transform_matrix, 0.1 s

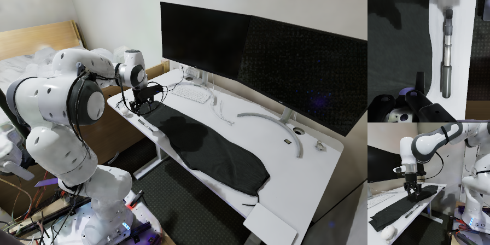R 397 271 117, 0 -1 -100, -100 -1 0, 70. Camera -37 -471 773, 53 53 -66, 70 -71 0
matrix: 0.005 -1.000 0.005 0.397 -1.000 -0.005 -0.007 0.271 0.007 -0.004 -1.000 0.117; gripper: 0.070

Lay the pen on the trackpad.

matrix: 0.005 -1.000 0.000 0.395 -1.000 -0.005 0.000 0.274 0.000 0.000 -1.000 0.106; gripper: 0.051
